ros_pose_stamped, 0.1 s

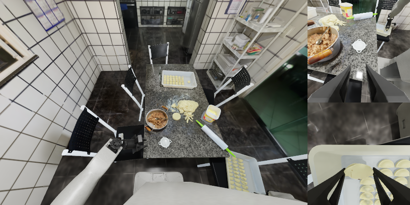R -7 -726 -236, -23 7 -97, 30 95 0, 68. L 341 114 92, 18 -83 -52, -98 -21 0, 40. Base. Camera 159 61 825, 59 0 -80, 0 -100 1
right_pose: {position: {x: -0.0071, y: -0.7262, z: -0.2355}, orientation: {x: -0.150, y: -0.981, z: -0.020, w: 0.118}}
right_gripper: {position: 0.0684}
left_pose: {position: {x: 0.3408, y: 0.1142, z: 0.0916}, orientation: {x: 0.680, y: -0.547, z: 0.379, w: 0.307}}
left_gripper: {position: 0.0396}
base: {forward: 0.0000, left: 0.0000, turn_left: 0.000}

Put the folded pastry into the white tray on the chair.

right_pose: {position: {x: -0.0066, y: -0.7258, z: -0.2439}, orientation: {x: -0.151, y: -0.981, z: -0.021, w: 0.119}}
right_gripper: {position: 0.0674}
left_pose: {position: {x: 0.3408, y: 0.1146, z: 0.0949}, orientation: {x: 0.680, y: -0.546, z: 0.380, w: 0.308}}
left_gripper: {position: 0.0400}
